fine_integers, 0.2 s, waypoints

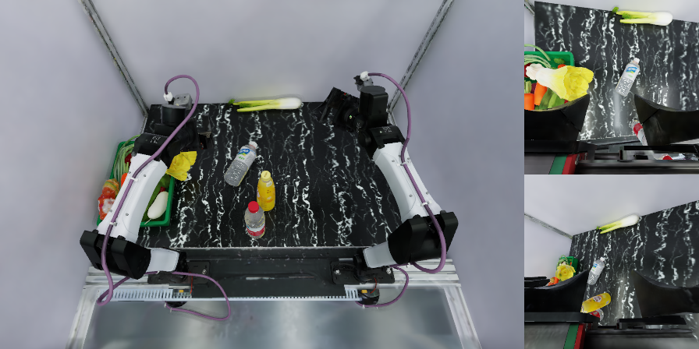R 421 -184 312, 85 36 -40, 13 -85 -50, 88. L 353 227 276, 76 -8 -64, 0 -99 13, 88. Camera -176 9 958, 51 2 -86, 0 -100 -2
42061,-18351,31185,-22535,2028,-13133,8800,35308,22698,27647,27452,802,12668,8800

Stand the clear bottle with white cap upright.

42062,-18351,31186,-22534,2027,-13134,8800,35988,20346,26777,28166,-825,11263,8800
